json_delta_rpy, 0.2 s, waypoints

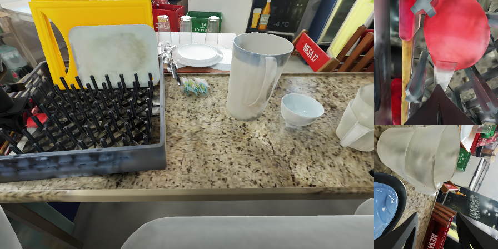R 326 -541 213, 84 22 -50, 43 30 85, 44. L 430 526 54, 1 1 -100, 27 -96 -1, 0. Base. Camera 63 60 447, 71 -1 -71, -1 -100 1

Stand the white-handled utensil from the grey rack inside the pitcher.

{"right": {"position": {"x": 27.6, "y": 32.6, "z": 12.5}, "rotation": {"roll": -3.4, "pitch": -2.2, "yaw": 6.5}, "grip": 0.50}, "left": {"position": {"x": 2.0, "y": -2.0, "z": 2.0}, "rotation": {"roll": -0.1, "pitch": -0.5, "yaw": -2.8}}}
